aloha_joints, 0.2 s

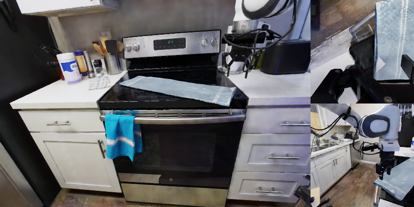R joints -8 0 -6 -124 0 125 66, 519 -136 108, 0 -2 -100, 98 18 -1, 66. Camera 309 572 325, 65 -61 -45, -71 -70 -8
[-0.145, 0.005, -0.108, -2.168, -0.004, 2.184, 1.158, 0.75]

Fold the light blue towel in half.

[-0.145, 0.066, -0.104, -2.201, 0.024, 2.279, 1.136, 0.75]
